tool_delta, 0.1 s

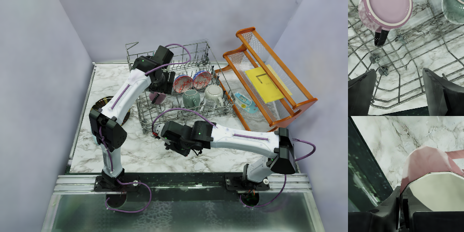R 30 784 279, -35 91 22, 35 -9 93, 6. L -55 712 530, 10 89 45, 98 -1 -21, 66. Camera 948, 1 87 49, 100 -1 0

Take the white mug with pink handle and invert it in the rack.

R512508463489528470494 L488515438475491471501
